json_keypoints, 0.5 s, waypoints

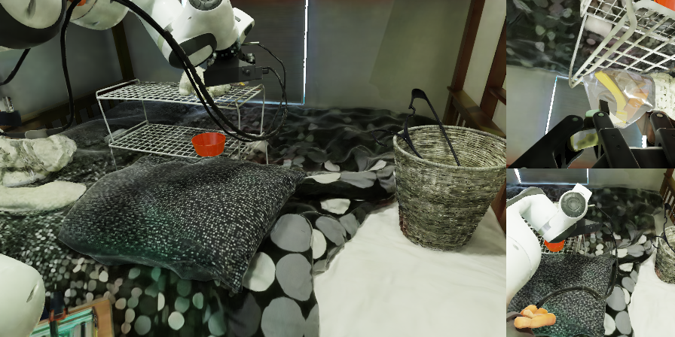R 575 562 405, 39 67 -63, -90 43 -9, 29. Camera 240 -366 617, 33 82 -47, 92 -40 -5
{"arm": {"points": [528.0, 481.2, 480.4, 597.0, 550.8, 407.0, 552.8, 572.3, 402.3]}}

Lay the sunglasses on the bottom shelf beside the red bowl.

{"arm": {"points": [492.8, 452.0, 485.8, 546.2, 523.1, 404.5, 528.4, 532.1, 403.2]}}
